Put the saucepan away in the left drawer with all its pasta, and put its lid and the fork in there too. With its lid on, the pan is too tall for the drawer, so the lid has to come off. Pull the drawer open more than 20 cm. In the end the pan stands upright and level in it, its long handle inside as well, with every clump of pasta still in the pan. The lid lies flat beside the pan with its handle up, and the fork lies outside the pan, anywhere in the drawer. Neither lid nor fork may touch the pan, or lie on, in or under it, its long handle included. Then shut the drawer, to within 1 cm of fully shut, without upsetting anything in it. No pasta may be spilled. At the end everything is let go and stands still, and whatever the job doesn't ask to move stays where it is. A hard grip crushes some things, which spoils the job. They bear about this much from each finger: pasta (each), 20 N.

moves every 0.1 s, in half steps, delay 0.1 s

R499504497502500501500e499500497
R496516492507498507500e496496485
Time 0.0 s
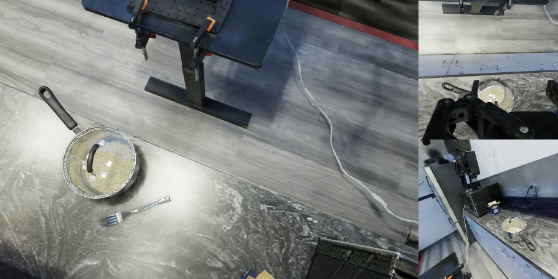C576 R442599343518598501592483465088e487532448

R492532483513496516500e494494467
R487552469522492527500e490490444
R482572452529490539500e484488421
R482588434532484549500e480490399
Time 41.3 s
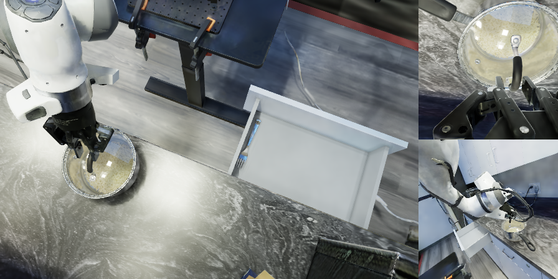C576 R434668284491590458598501483022e434552409

R506524487
R505520489
R504514491
R503508495
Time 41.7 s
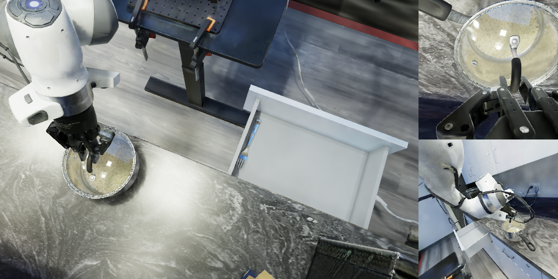C576 R434670283493591458599500483023e432554408

hold
hold
R498498503
R498498503501502503478
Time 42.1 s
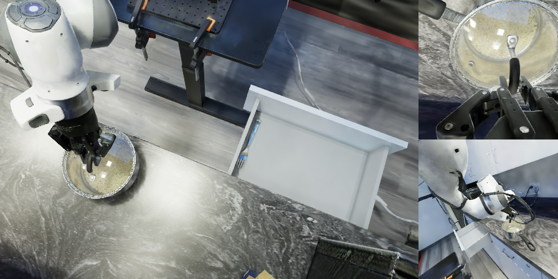C576 R435671282494590458599499483023e431556407

R498498503501502503478
R498498503502502501480
R499498504502500501488
R498498503502500501488
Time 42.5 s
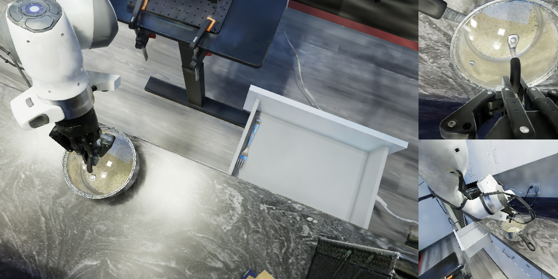C576 R435671282494590458599499483013e431555407

R498498503502500501487
R498498503
R498498503
R498498503
R498498503
R498484506
R498470506
R499452504
R498436503
R501426503
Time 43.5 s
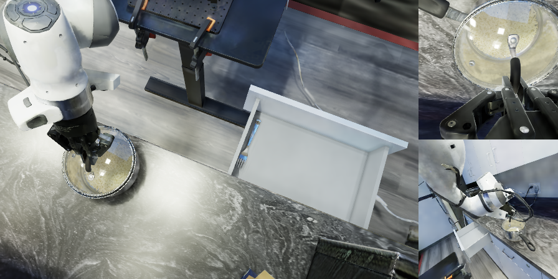C576 R434668282493591460598500482013e432554408

R501422506
R501442506
R501462506
R501478506
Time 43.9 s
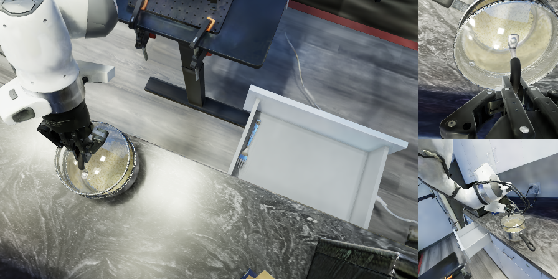C576 R434659282492591460598501482013e434551412

R501484503
R500484500
R499484497
R499488497
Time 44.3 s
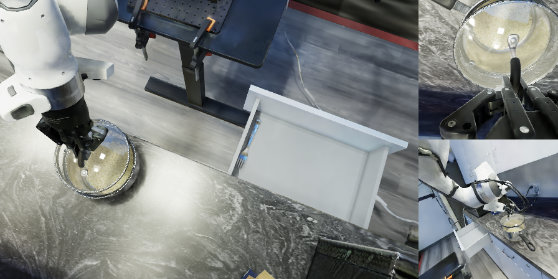C576 R434659283493591460598501483013e435550413

R501492496
R503496495
R502498497
hold
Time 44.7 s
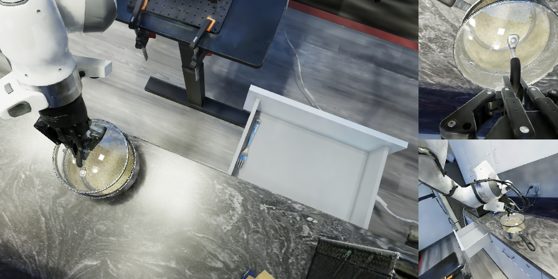C576 R434658283493591459599500483013e434550414

hold
hold
hold
R523502506500502500490
R547506513500504500490
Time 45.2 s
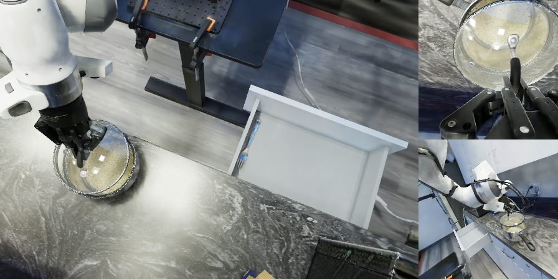C576 R435657282494591458599500484013e435550414

R573508521500506500490
R588508527502508501490
R596506527501508503490
R571502520501508506490
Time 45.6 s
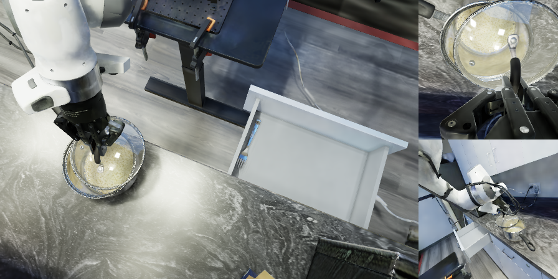C576 R445659286495591458598497483013e439547413

R568500517498508506490
R571500517498508506490
R582500518497508505490
R569500513497506505490
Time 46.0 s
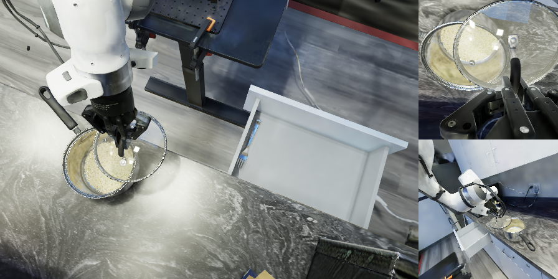C576 R456660290494591459598497480013e447542412

R571498513497506505490
R574498512497506505490
R586498513497506505490
R572496508497506505490
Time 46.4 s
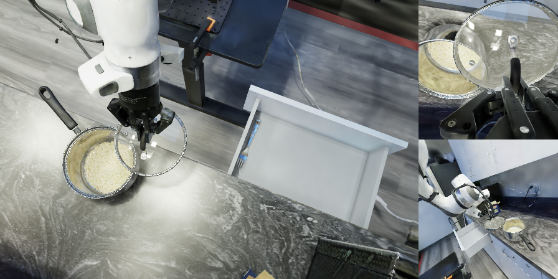C576 R467662293493591460597498478013e455539411

R575496508495506507490
R578498507494506505490
R588498509495506504490
R573496504495504504490
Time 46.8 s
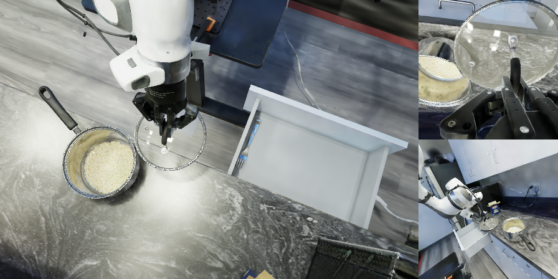C576 R480664298491592461597499475013e465536410

R575500503493504503490
R579504501493506503490
R591510502494506501490
R576506499494504501490
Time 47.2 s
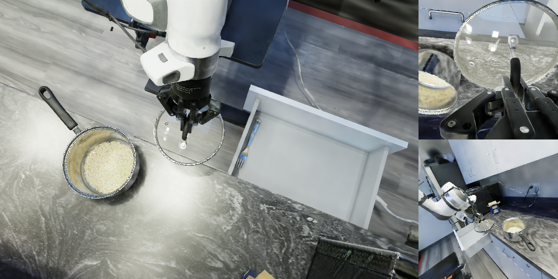C576 R492666301489591461596499472013e472535408

R575512496494504501490
R573520496496504502490
R580528497496506502490
R570522490497504501490
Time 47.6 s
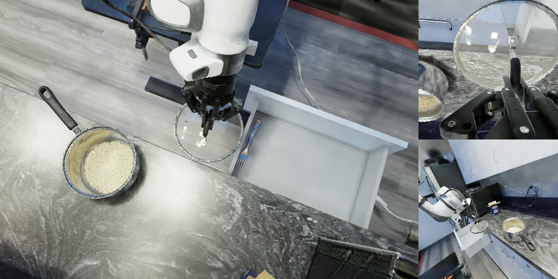C576 R501668303488591460596500471013e474535406

R575528486497506498490
R577538483497506498490
R586548484497506498490
R576544484
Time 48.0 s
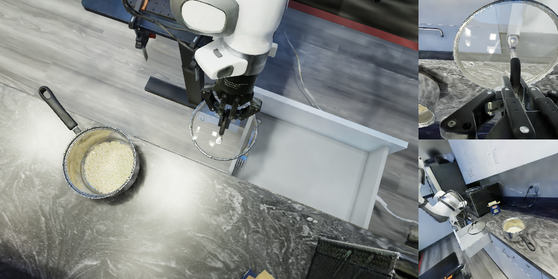C576 R512673305486590459595500468013e473537400

R579552484
R577558483499504497490
R583568482498506499490
R573560482
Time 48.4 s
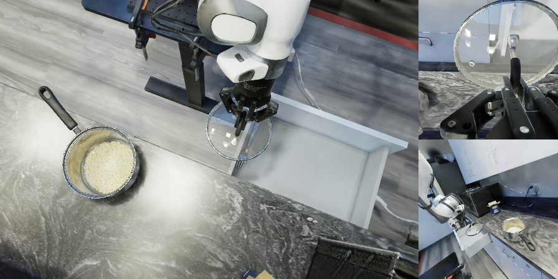C576 R520678305486590460594500467013e470541393

R577566480
R578570478498506499490
R582578476498506499490
R571568478
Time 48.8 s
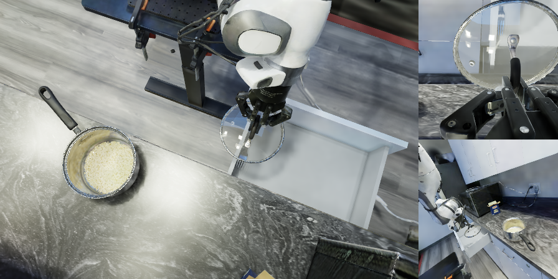C576 R529684305485591460594500465013e470548383

R571576474
R570582468497504501490
R574590463
R564582471
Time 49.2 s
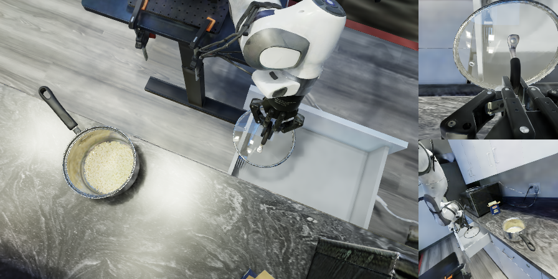C576 R538691303486591460593499463013e471555374

R564586466
R562592460
R563598454
R552590463
